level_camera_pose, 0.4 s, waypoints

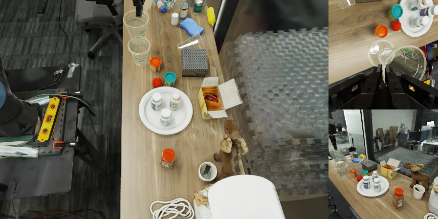R -79 584 703, -7 93 -37, -18 -38 -91, 7. Camera 827, 2 89 45, 100 -3 0
R480646426493593463482462409007

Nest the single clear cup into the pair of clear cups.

R481672426493593463483462409007
